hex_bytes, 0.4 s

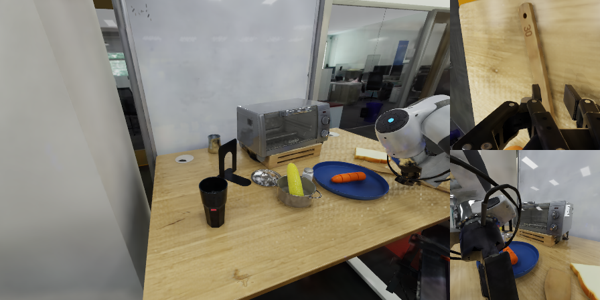R 672 378 534, 70 69 20, -67 73 -17, 32. Camera 413, -1 41 91, 100 4 0

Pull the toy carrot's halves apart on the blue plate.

78780263B6CF95FB2E83C
